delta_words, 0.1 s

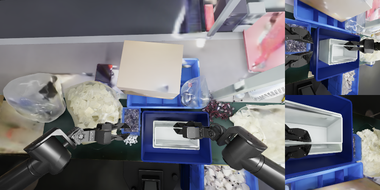R 142 756 -61, -53 85 2, 3 0 100, 5. L -120 659 -71, 67 74 -2, -2 -1 -100, 24. Camera 920, -7 98 18, 100 7 0

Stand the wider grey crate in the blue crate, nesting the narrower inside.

R down 8 near 3 tipaway 0 close 5 L right 0 open 1
